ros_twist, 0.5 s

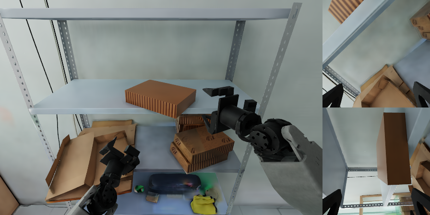R 604 -81 438, 90 42 -8, -7 -3 -100, 89. L 630 205 239, 99 -11 7, -4 -75 -66, 89. Base. Head 0 28. Camera 147 61 664, 88 0 -47, 0 -100 0

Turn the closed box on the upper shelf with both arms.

right_twist: {linear: {x: 0.000, y: -0.001, z: 0.000}, angular: {x: 0.00, y: 0.00, z: 0.00}}
right_gripper: {position: 0.089}
left_twist: {linear: {x: -0.015, y: 0.026, z: 0.113}, angular: {x: 0.43, y: -0.08, z: -0.13}}
left_gripper: {position: 0.089}
cmd_vel: {linear: {x: 0.000, y: 0.000}, angular: {z: 0.000}}
head: {pan: 0.00, tilt: 0.00}
